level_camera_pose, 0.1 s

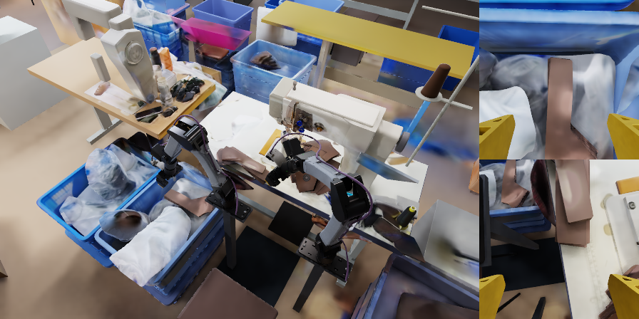R 155 1019 793, -42 83 37, 66 0 75, 87. L -364 1226 922, -23 96 14, 55 1 84, 81. Camera 1144, 0 76 65, 100 0 0
R539755448458583537566500575087 L409806480477596514555501584081

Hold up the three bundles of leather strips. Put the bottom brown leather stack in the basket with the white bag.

R539755448458583537566500575088 L409807480478597513554501584082
